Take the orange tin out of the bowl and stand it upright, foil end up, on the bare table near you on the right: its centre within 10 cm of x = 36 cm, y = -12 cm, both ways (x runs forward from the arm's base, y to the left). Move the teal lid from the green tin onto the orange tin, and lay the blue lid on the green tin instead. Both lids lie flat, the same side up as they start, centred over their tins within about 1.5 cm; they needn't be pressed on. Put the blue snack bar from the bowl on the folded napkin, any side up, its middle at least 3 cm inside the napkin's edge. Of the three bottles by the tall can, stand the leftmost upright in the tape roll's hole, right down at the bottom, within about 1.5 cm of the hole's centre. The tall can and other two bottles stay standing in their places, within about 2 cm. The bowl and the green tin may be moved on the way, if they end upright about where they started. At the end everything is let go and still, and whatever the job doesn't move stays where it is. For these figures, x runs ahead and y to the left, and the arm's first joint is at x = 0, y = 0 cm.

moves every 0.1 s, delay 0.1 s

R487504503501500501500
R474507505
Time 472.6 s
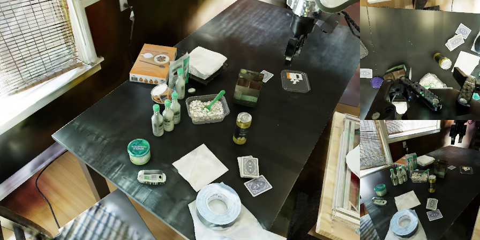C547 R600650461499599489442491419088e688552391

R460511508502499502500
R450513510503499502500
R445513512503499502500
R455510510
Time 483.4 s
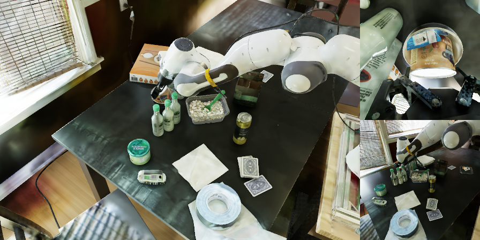C547 R474720500467590528456511411088e597628432

R502503501496501500500
R503501501496501499500
R502501500496501499500
R503500500496501499500
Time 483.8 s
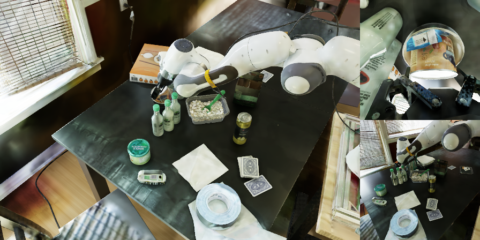C547 R474720501467590528456511411088e597629432

R502501501497500500500
R502501501
hold
hold
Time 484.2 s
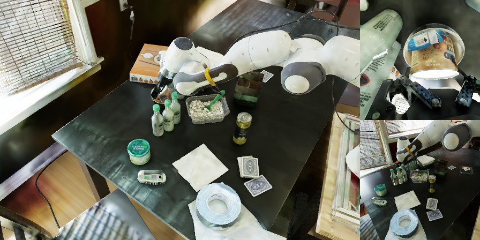C547 R475720501467591526454509411088e598629433

hold
hold
hold
hold
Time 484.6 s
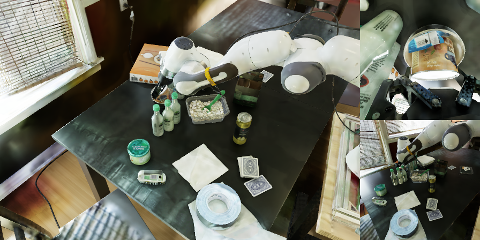C547 R475721501467591525455508411088e598630433

R500500499500500500460
R500500499500500500460
R500500499500500500460
R500500499500500500460
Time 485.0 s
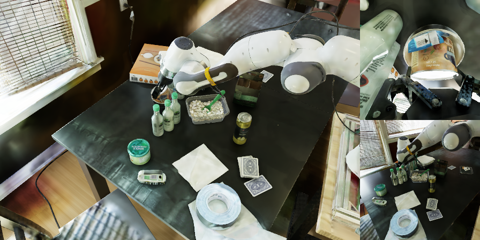C547 R475721501467591525456508411084e598630433

R500500499500500500460
R500500499500500500460
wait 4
R499488499500500501490
R498477499501500503490
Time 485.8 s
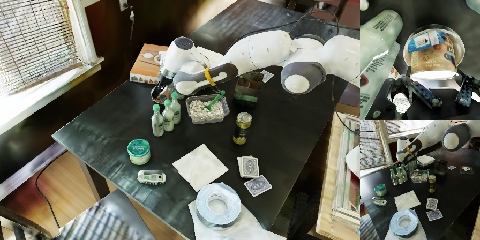C547 R475721501467591525456508411084e598629433

R497463499502500505490
R497451498503500506490
R503443495503500506490
R510440491503500506490
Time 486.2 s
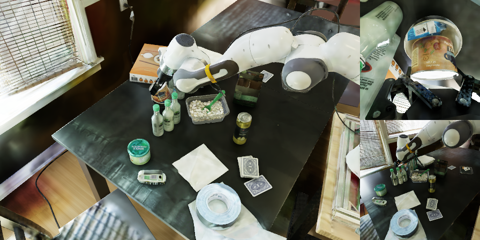C547 R473714501463589526456508411084e598624433

R526436485503500505490
R540432479503500504490
R558437478503502504490
R554453482502502502490
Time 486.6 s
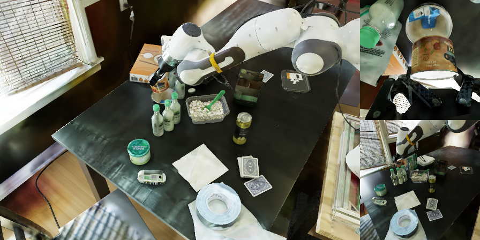C547 R473697499456585529456507411084e601608430

R566461482502504501490
R569477488502509502490
R570485492503514503490
R570490494503517503490
